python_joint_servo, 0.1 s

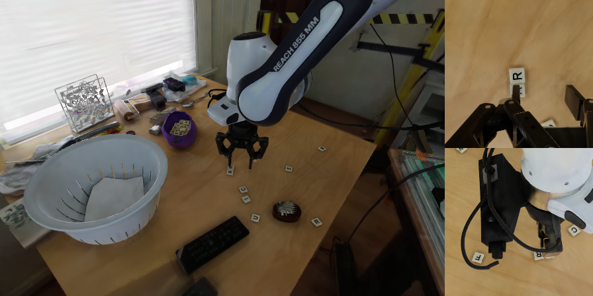R joints 16 31 -20 -123 22 151 -115, 553 -47 35, -2 2 -100, -100 -9 1, 54. Camera 478 464 516, 19 -75 -64, -97 -26 2
arm.servo_j([0.287, 0.547, -0.352, -2.152, 0.384, 2.631, -2.013])
arm.gripper.move(0.054)

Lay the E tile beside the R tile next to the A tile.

arm.servo_j([0.313, 0.443, -0.389, -2.325, 0.379, 2.715, -1.993])
